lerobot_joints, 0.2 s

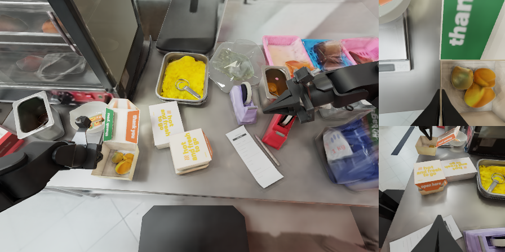R joints -39 53 50 -87 -51 67 21, 479 -185 222, -3 83 -55, 100 4 0, 0. L joints 6 -63 -47 118 68 38 -45, 395 307 89, 29 -13 -95, -8 -99 11, 2. Torso joints 20. Base. Camera 220 27 595, 49 0 -87, 0 -100 0
{"right_j1.pos": -39.3, "right_j2.pos": 53.0, "right_j3.pos": 49.5, "right_j4.pos": -86.6, "right_j5.pos": -50.7, "right_j6.pos": 67.4, "right_j7.pos": 20.7, "right_grip.pos": 0, "left_j1.pos": 6.0, "left_j2.pos": -62.5, "left_j3.pos": -47.1, "left_j4.pos": 117.8, "left_j5.pos": 68.1, "left_j6.pos": 38.4, "left_j7.pos": -44.5, "left_grip.pos": 2, "t1.pos": 20.0, "forward.pos": 0.0, "left.pos": 0.0, "turn_left.pos": 0.0}

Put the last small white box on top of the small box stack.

{"right_j1.pos": -39.3, "right_j2.pos": 53.0, "right_j3.pos": 49.5, "right_j4.pos": -86.6, "right_j5.pos": -50.7, "right_j6.pos": 67.4, "right_j7.pos": 20.7, "right_grip.pos": 0, "left_j1.pos": 6.5, "left_j2.pos": -63.1, "left_j3.pos": -46.6, "left_j4.pos": 119.0, "left_j5.pos": 68.2, "left_j6.pos": 38.5, "left_j7.pos": -45.0, "left_grip.pos": 1, "t1.pos": 20.0, "forward.pos": 0.0, "left.pos": 0.0, "turn_left.pos": 0.0}
